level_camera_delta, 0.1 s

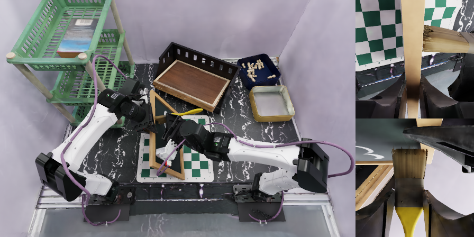R -39 723 413, -70 43 56, -47 -88 9, 37. L -106 740 384, 41 89 20, 90 -42 6, 14. Camera 948, -1 86 50, 100 2 0

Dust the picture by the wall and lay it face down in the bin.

R517547484499496499463 L500500500500500500486
